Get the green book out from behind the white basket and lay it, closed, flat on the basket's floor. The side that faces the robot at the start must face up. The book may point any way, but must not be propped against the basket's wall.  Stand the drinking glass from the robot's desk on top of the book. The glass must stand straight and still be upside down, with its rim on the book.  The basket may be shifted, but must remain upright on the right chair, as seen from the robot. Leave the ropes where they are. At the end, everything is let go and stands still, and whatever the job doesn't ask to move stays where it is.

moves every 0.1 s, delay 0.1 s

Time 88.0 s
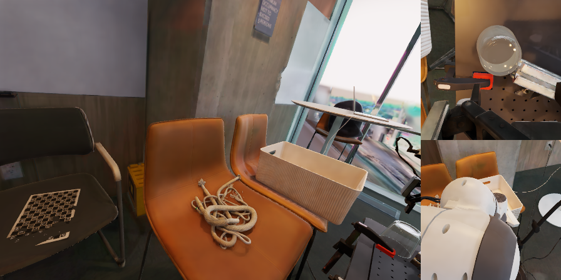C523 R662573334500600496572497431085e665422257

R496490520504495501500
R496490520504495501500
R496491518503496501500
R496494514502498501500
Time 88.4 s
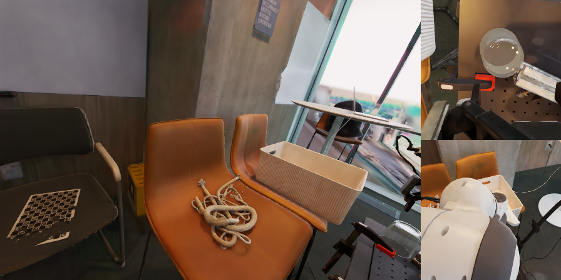C523 R662571336500600499574499433085e666422256

R497497509
R498500504
R499502500
R499503498
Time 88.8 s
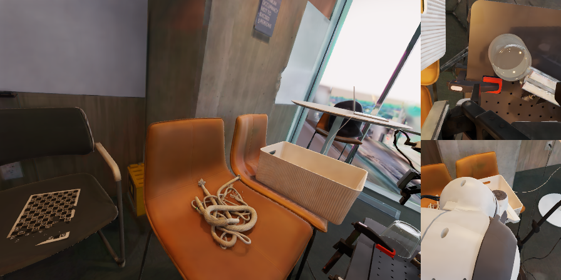C523 R661569340499600501575501434085e666422256

R500503498
R500503498
R500503498
R500502499
hold
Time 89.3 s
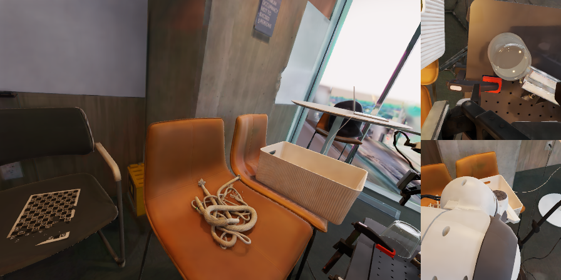C523 R661570339499600500575501434085e666422257

hold
hold
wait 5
R504513502
R507526504
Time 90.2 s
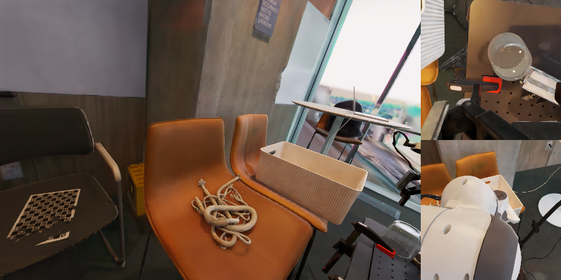C523 R661570339499600500575500434085e666422258

R508536505
R509541505
R508533504
R507529504
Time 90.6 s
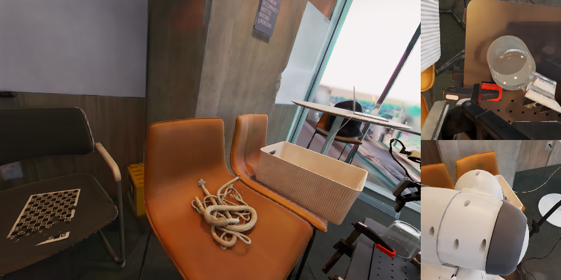C523 R662578339499600500574501433085e667422268

R505524505
R504521505
R503515504
R501513503
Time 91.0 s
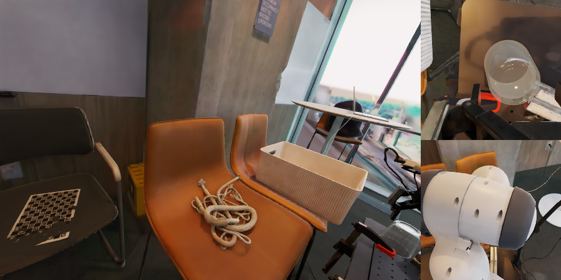C523 R663585340499600498575500434085e668424279

R501511503
R501511503
R501511503
R501512502
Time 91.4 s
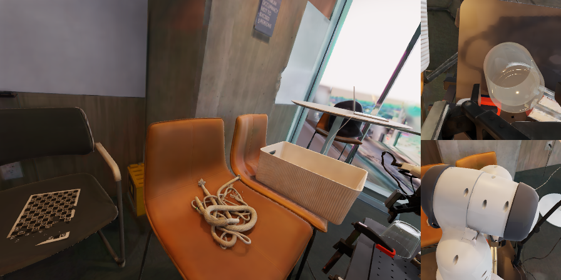C523 R664588340499600498576500434085e668426284

R500511502
R500509502
R499505502
R498503502
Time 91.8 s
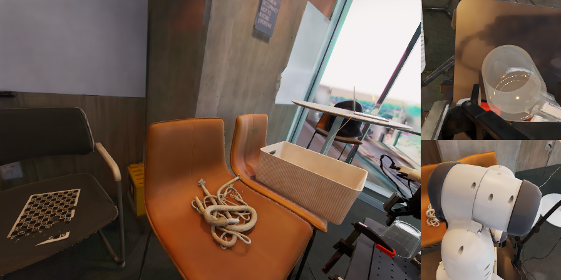C523 R664591340499600498575499434085e669427288

R498501502
R498500502
R498500502
R498500501
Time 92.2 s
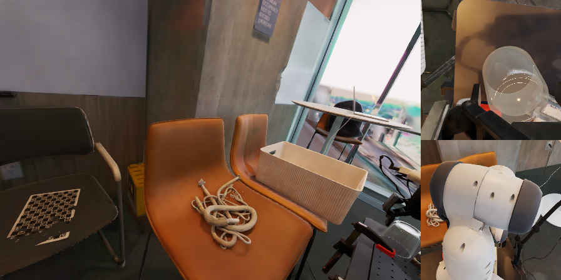C523 R664591340499600499575500434085e669427289

hold
hold
hold
R501500498
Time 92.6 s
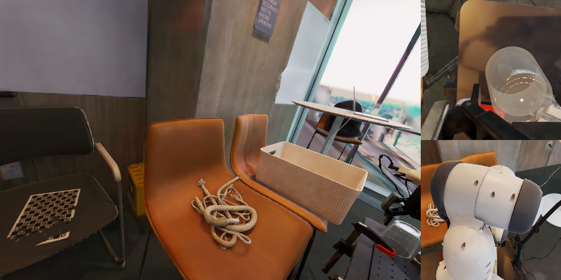C523 R664591341499600500575500434085e669427289

R501499498
R500499498
hold
hold
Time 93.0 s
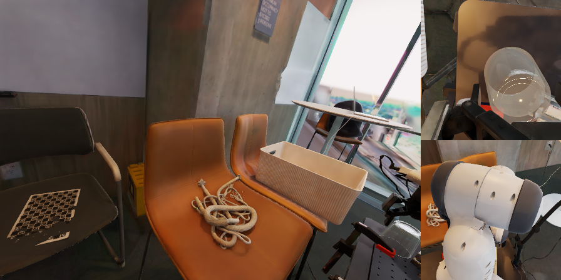C523 R664592341499600500575500433085e669427289

hold
hold
R499499500500499500460
R500499500500500500460
R500499500500500500460
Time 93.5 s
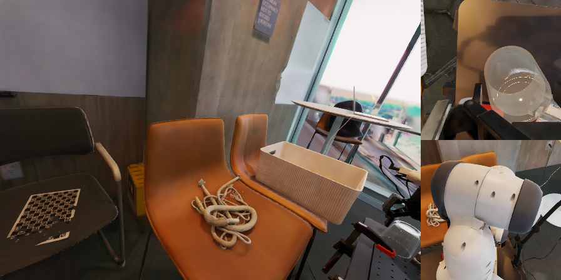C523 R664592340499600500575500434077e669427289

R501499500500500500460
R501499500500500500460
R501499500500500500460
R500499500500500500460
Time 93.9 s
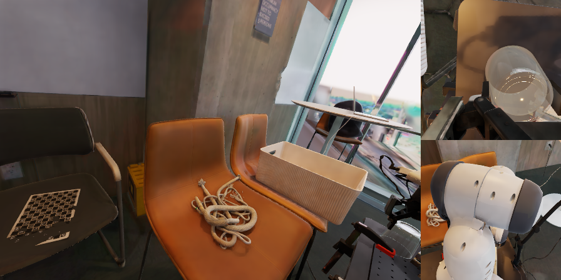C523 R664592340499600500575500433066e669427289

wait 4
R500480501
R500461502
R500443503
R500429505
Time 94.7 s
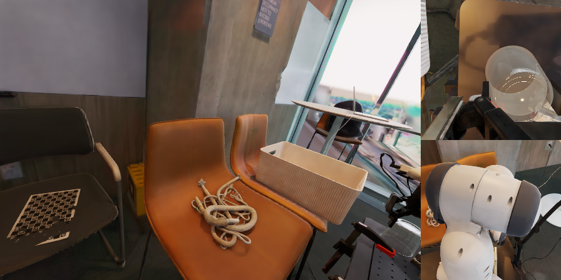C523 R663588341498600499574500433066e668426283

R499420507
R497417508
R492420513
R488425518
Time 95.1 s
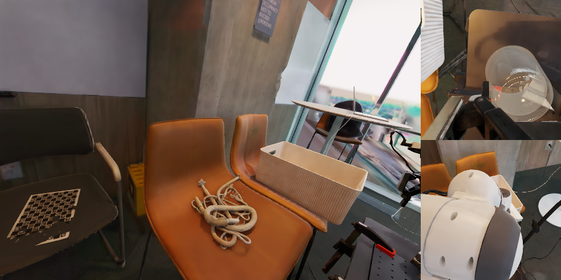C523 R664565344501600499574499433066e665422258

R484442527
R481458536
R482474534
R480488539497501502490
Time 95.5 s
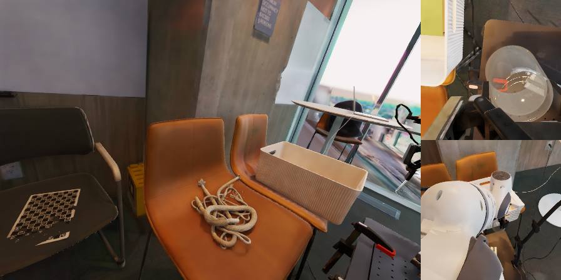C523 R662550350501600502576501434066e664423247

R478498544496501501490
R476504551495501501490
R480506541495501501490
R481508544495502500490
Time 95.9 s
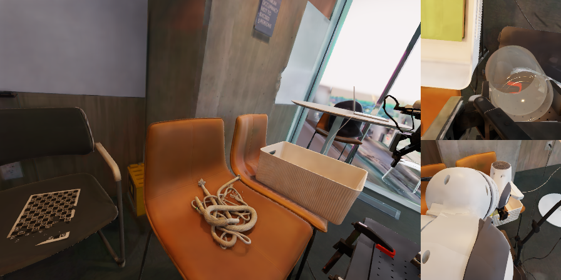C523 R657547359500600503576502435066e665422254

R482508546496502499490
R480506551496502499490
R482505542496501499490
R482506544496501499490
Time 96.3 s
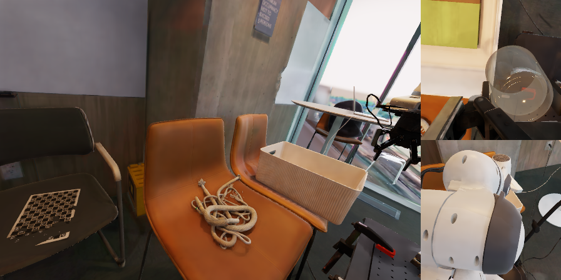C523 R653548370500600501576501435066e665422266

R482507546496501499490
R480507552497502499490
R483507542497502499490
R483509544497502499490
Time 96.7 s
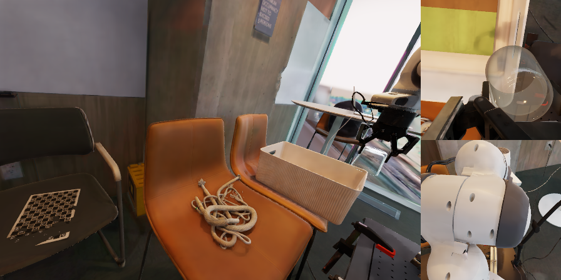C523 R649548381500600501576501435066e665424277

R482510546496501499490
R481509551496501498490
R484509542497502498490
R484515543497502498490
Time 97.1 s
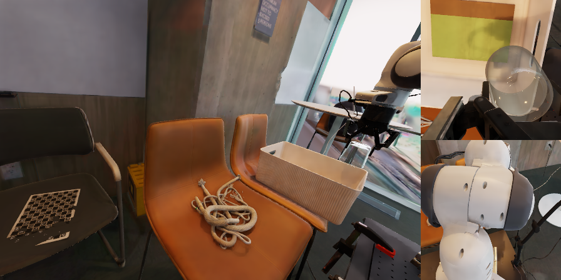C523 R645548392499600500576500435066e665427287

R484521544497502498490
R485522541497502498490
R485532540497502498490
R486540538497502498490
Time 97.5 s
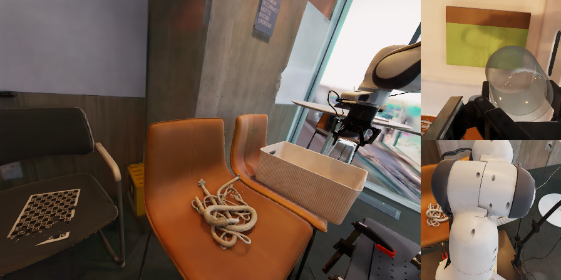C523 R641551401500600500576500435066e665431297

R489540532497502498490
R491547527498502498490
R493552523
R495553521
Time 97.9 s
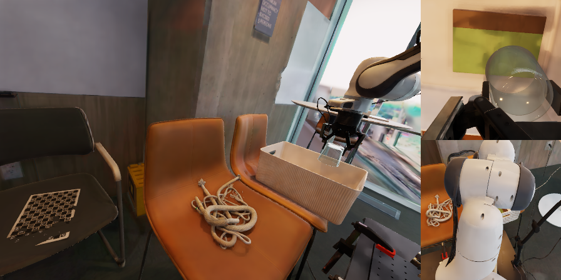C523 R638560408499600497576499435066e665437307

R496544517
R497540516
R497535515
R497532514
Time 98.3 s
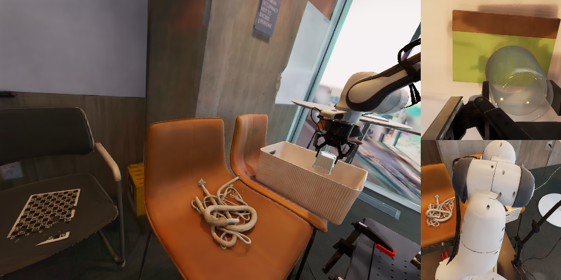C523 R637570410499600497576498435066e664442314

R497530512
R498528511
R498526511
R499524510
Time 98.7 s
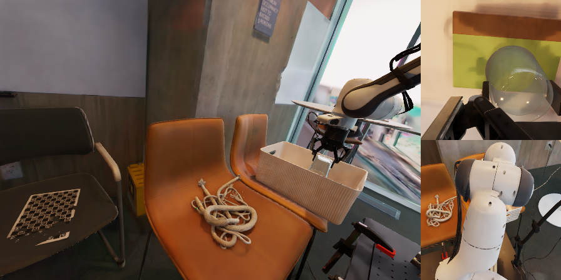C523 R637576411499600497576499435066e664445317

R499523510
R499522510
R499522509
R499520509
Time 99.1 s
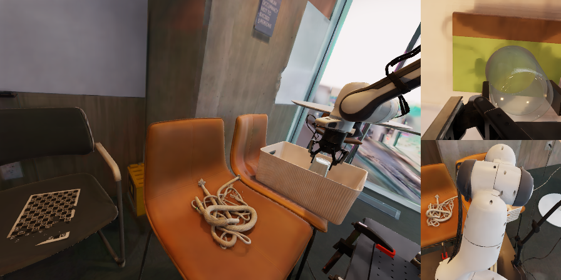C523 R637579412499600497576499434066e664447319

R499517508
R499515508
R500513507
R500512507
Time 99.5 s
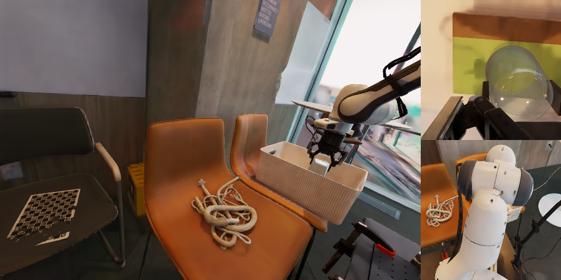C523 R636580412499600497575499434066e664448320

R500513507
R499512506
R499509504
R499505503
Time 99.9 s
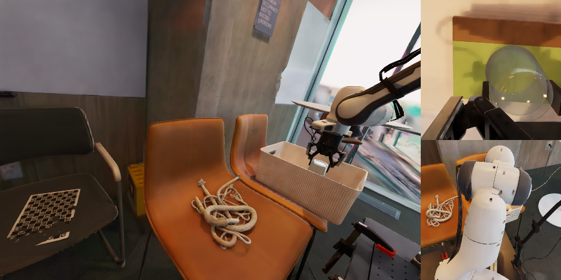C523 R636583413501600497575497434066e663449321

hold
R501498500
R501497499
R501497498
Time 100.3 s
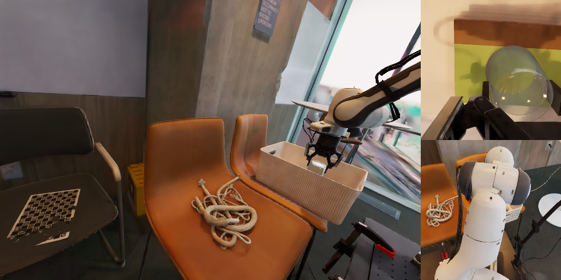C523 R636584414501600497575497433066e662451322

R501498497
R501498497
R501498497
R501498497
R501498497
R501498497
R501503497
R502509497
R502513496
R502516497
R501517499
R500515501
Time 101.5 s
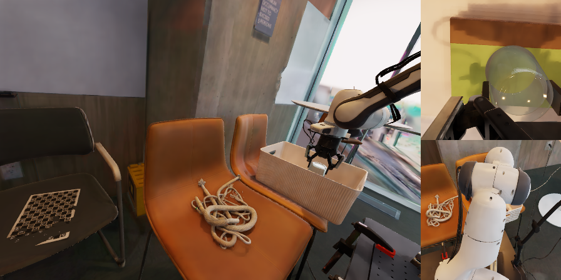C523 R637586413502600497575497434066e662451322

R500515502
R500515502
R500516502
R500516502
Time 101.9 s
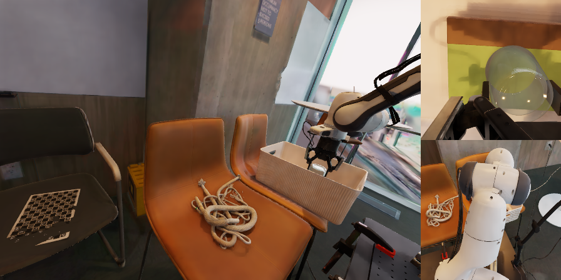C523 R637588413502600497575496434066e662452323

R499514502
R499512502
R499509503
R499508503
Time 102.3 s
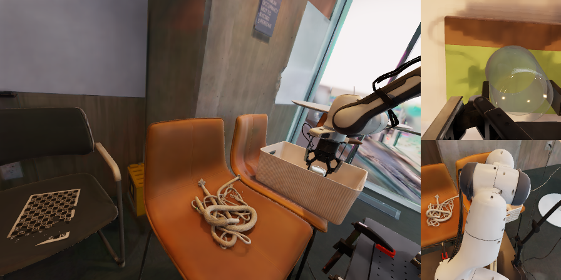C523 R637590413502600497575496434066e662453324

R499507503
R499507503
R499507502
R500505502
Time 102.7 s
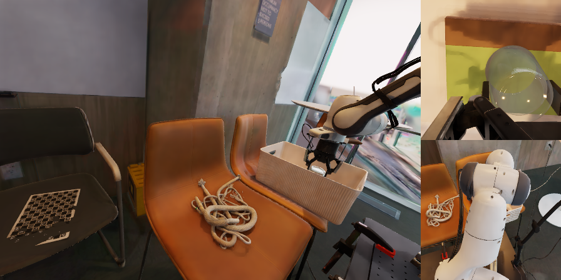C523 R637591413501600497575497434066e662453324

R500503502
R500500502
R500500502
R500500502
R500500502
R500500502
hold
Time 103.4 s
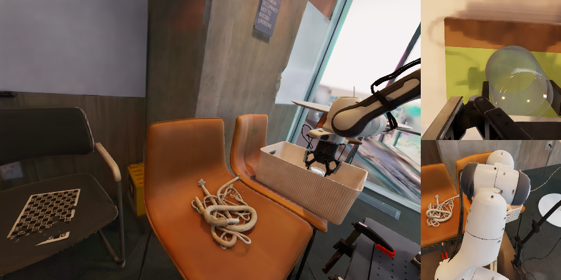C523 R637592413501600497575497433066e662454325

hold
R500500500499500500519
R500500500499500500519
R500500499499500500519
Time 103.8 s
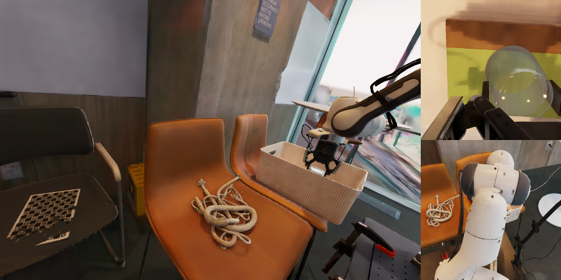C523 R637592414501600498575497433069e662454325

R500500498499499500513
R500501497
R500501497
R500501497
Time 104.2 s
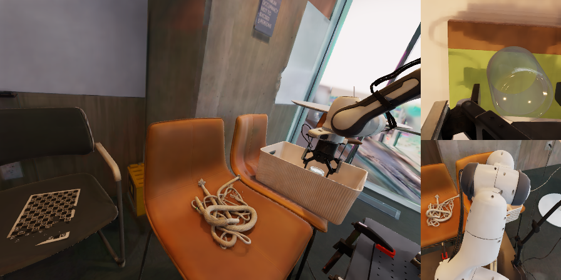C523 R637592414501600498575498433085e662454325

R500500498
hold
hold
hold
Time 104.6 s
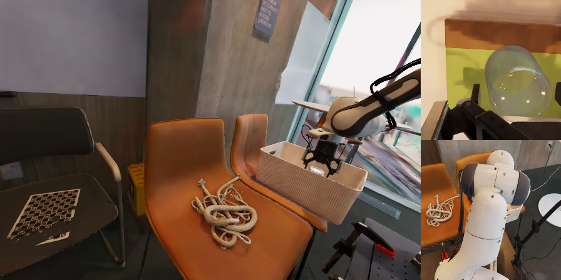C523 R637592413501600497575497433085e662454325

hold
R499486500
R499474500
R500459500
R501447499
R501436497
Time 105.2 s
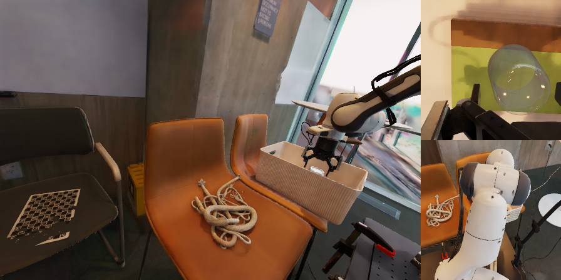C523 R636587415502600497575497434085e662452324

R501430495
R500428493
R499428491
R499449491
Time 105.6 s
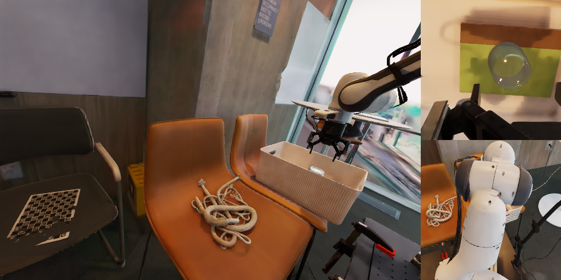C523 R637568416503600497575496434085e663445317

R499469491
R499488492
R498499492499501503500
R498501492499501503500
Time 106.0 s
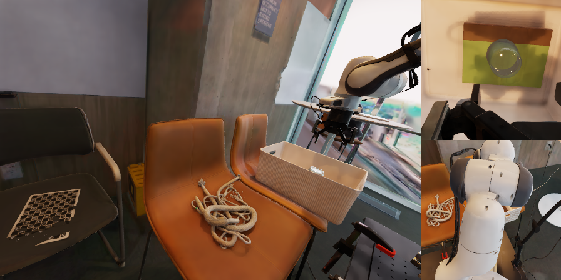C523 R637558416504600498575496434085e664441312

R498501493499501503500
R498500494
R499499496
R499498497
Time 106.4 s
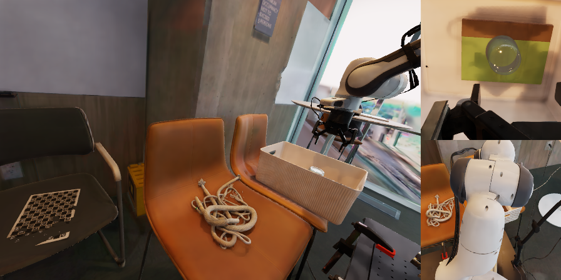C523 R637559414501600496575496434085e664441312

R500497498
R500497499
R500497500
hold
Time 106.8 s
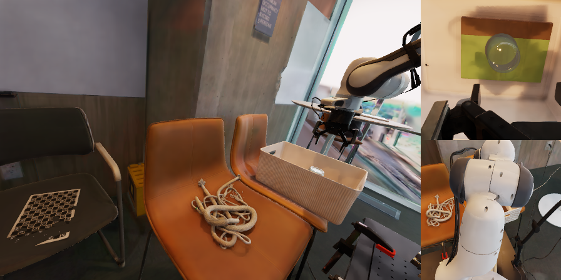C523 R637558413501600496575497434085e664440312

hold
hold
R500502501
hold
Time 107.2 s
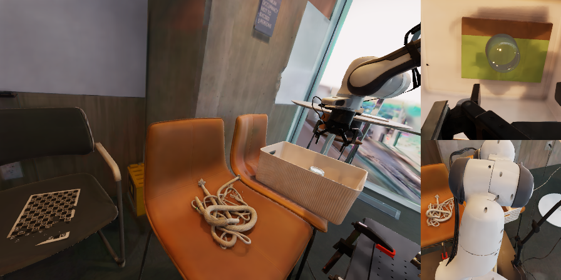C523 R637558413501600497575497434085e664440311

hold
hold
hold
hold
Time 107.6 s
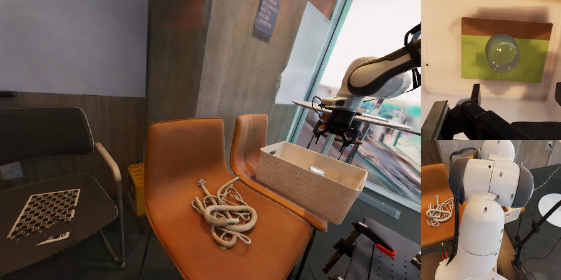C523 R637558413501600497575497434085e664440311

hold
hold
hold
hold
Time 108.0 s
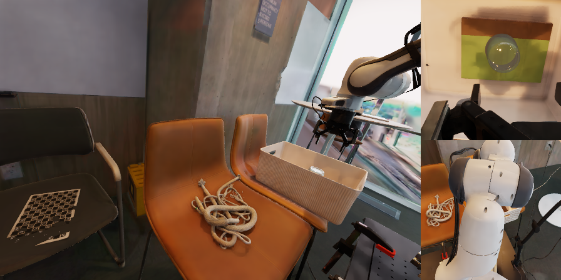C523 R637558413501600497575497434085e664440311

hold
hold
hold
hold
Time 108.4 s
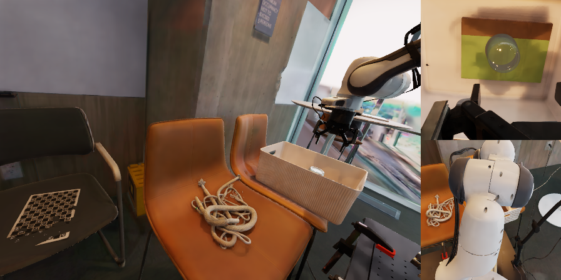C523 R637558413501600497575497434085e664440311

done
